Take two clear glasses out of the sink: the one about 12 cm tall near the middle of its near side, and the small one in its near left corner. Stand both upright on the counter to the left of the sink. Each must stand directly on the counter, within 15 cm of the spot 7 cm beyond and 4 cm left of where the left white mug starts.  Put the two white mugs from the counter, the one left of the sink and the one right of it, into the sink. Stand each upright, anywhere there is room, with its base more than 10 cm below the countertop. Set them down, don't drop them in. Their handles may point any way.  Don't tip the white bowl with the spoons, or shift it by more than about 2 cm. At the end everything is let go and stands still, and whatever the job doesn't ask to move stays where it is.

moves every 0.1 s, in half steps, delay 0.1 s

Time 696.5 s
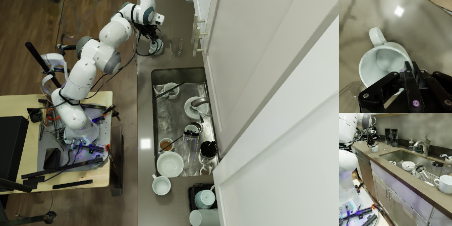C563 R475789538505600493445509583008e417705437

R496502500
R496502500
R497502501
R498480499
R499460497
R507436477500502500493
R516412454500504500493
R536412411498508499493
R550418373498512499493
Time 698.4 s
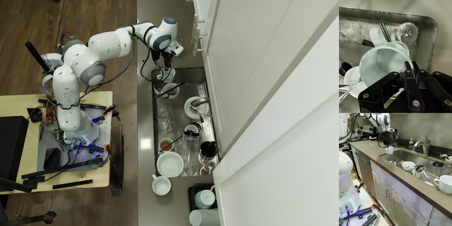C563 R499782472494599490485509598007e411684408

R558510357500526496493
R558534366499526497493
R552570392499522497493
R548600414501522498493
R541628453501520498493
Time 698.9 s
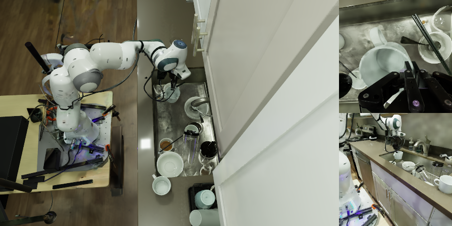C563 R507791441491599490507511599007e412684401

R536648480501520498493
R530642506499514497493
R531630519498508495493
R531602524496502494493
R533580525497496492493
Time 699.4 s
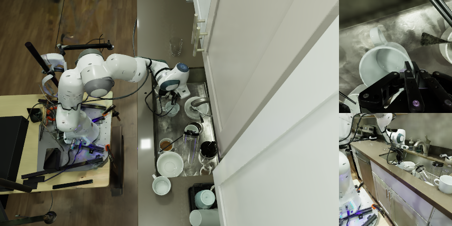C563 R508820433487599493520510597007e422691400

R534556525497494492493
R534540525497494492493
R534528525495494493493
R534520525495494493493
R534512525495492493493
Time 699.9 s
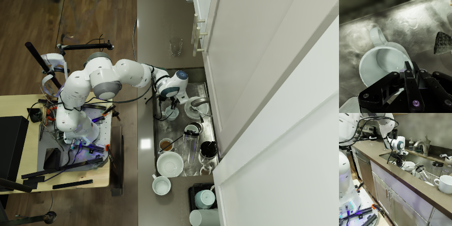C563 R508834433487599493521510597007e429697401

R536508526497492492493
R537504525497492492493
R537506525497494492493
R535510524496494494493
R534512525496492494493
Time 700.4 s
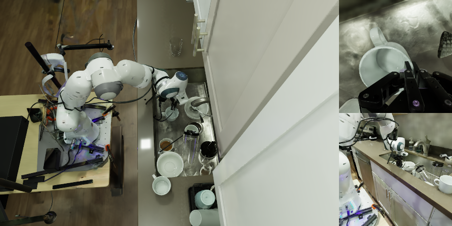C563 R508836433488599493521510597008e430698402

R533512525496492494493
R533512525498492495493
R533510525498492495493
R533510525498492495493
R533510525498492495493
R533510525498494495493
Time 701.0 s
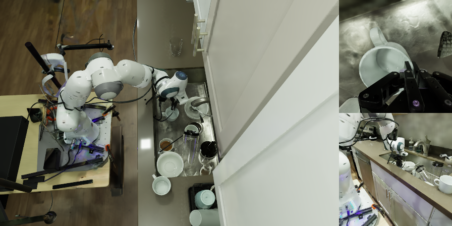C563 R508836433489599492520510597008e430698402

R531510524500496496493
R531508524
R527508522
R524508520
R520508519
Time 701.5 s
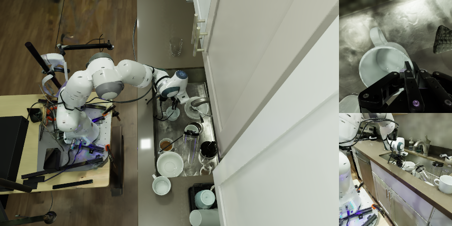C563 R510837434490599491520511597008e430699402

R518508518
R518508518
R518508518
R518508518
R518508518
R518508518
R518508518
R518508518
R518506518
R518506518
R518506518501498498523
R518506518501498498523
R518506518501498498522
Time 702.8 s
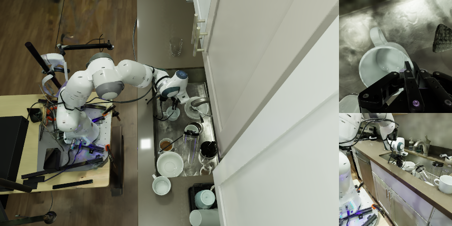C563 R510837434490599491520511597013e431699402

R517500515499498497512
R514490509
R509484504
R502484501
R496486498
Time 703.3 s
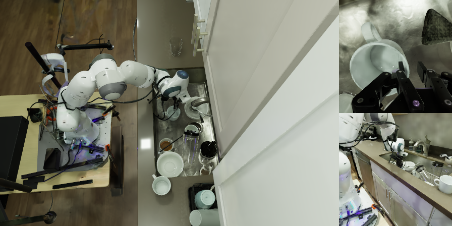C563 R513839436491599491519510598031e433702403

R491490496
R489492495
R489492495
R489492495
R487474489
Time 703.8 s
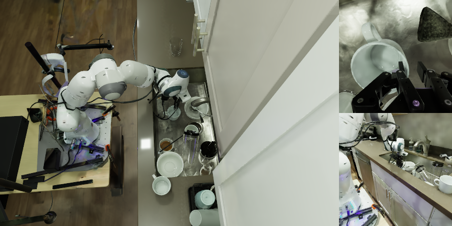C563 R513838437492599491519510598031e432701403

R482456487
R475422479
R465392472
R455360465503490504500
R448338461503480504500
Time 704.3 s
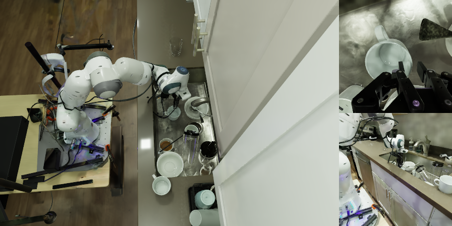C563 R512828434491599489519513597031e427695402

R442330454505464504500
R438330450505454504500
R437342434505444504500
R437352419505438504500
R439372397505434507506
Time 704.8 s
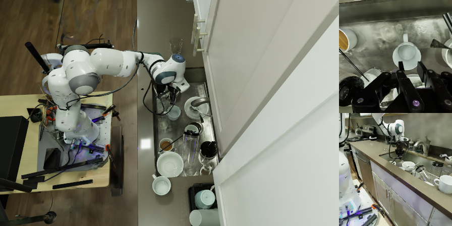C563 R505796425492599485497515599031e407681398

R442388381505430507506
R446414363505426507500
R452434350506424505500
R456458343506422505500
R460476339506422505500
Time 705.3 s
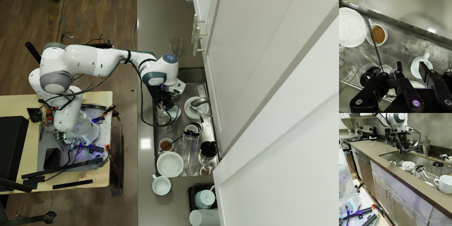C563 R496776400495598481456515589037e388674394

R467488338505420504500
R477496336504418502500
R483500334503418499500
R484500332503418499500
R484500330502420496500
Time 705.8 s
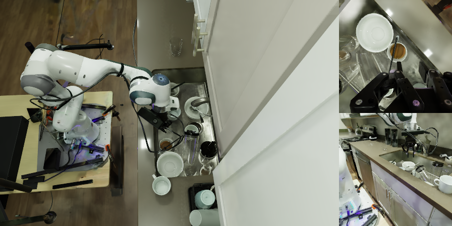C563 R489772368497598481421510560037e377672390

R486498331502422496500
R486496331502424496500
R489496330499428497500
R490494328499432497500
R492496327499436497500
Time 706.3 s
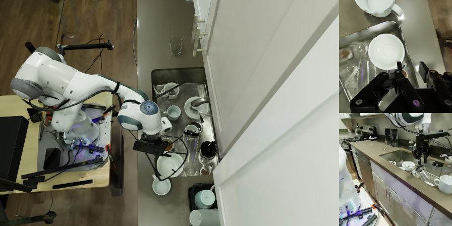C563 R484772336503598482403507522037e374672386

R499496333499448497500
R508496337500460496500
R518500358500474496500
R523504375500484496500
R528516405498490495500
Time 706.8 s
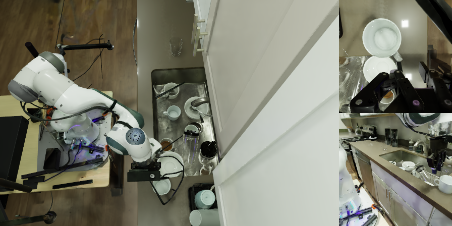C563 R477770309507598484400507498037e375673382

R531526426498492495500
R533532449498492495500
R531534464498492495500
R529524472498494495500
R527514475498494495500
